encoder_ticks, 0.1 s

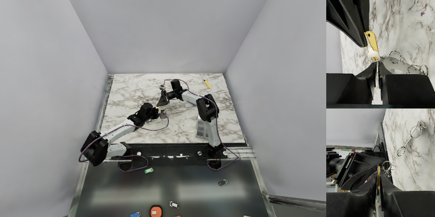R joints 30 128 91 -3 -73 39, 332 80 134, -28 94 -18, 24 -12 -96, 3. L joints -40 68 36 -4 -3 54, 294 119 120, 66 -46 -60, -72 -16 -68, 2. Camera -169 50 952, 50 -1 -87, -1 -100 0
2388,3508,3084,2019,1216,2497,3,1591,2824,2458,2001,2009,2667,2

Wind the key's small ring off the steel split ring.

2386,3518,3083,2014,1219,2501,0,1591,2821,2450,2012,2009,2667,0
